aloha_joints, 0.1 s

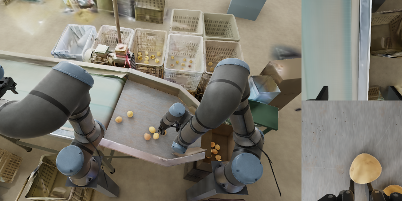R joints -26 -124 -138 6 94 164, 302 -22 397, 4 26 -97, -99 16 0, 20. L joints -19 -83 -108 -80 90 172, 267 749 749, 0 0 -100, -98 19 0, 88. Camera -189 32 1494, 55 1 -83, 4 -100 1
[-0.330, -1.445, -1.878, -1.390, 1.571, 2.993, 1.00, -0.451, -2.158, -2.402, 0.105, 1.644, 2.855, 0.23]

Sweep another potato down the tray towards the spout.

[-0.330, -1.445, -1.878, -1.390, 1.571, 2.993, 1.00, -0.467, -2.188, -2.501, 0.230, 1.649, 2.460, 0.23]
